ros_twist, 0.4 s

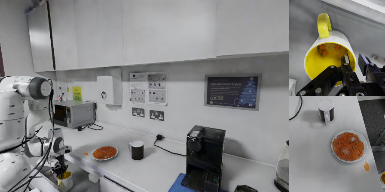R 274 229 -118, 0 0 -100, -37 93 0, 23. Camera -101 -767 552, 80 58 -14, 59 -81 -2

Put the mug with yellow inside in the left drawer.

twist: {linear: {x: 0.000, y: 0.000, z: 0.001}, angular: {x: -0.01, y: 0.00, z: 0.00}}
gripper: {position: 0.042}
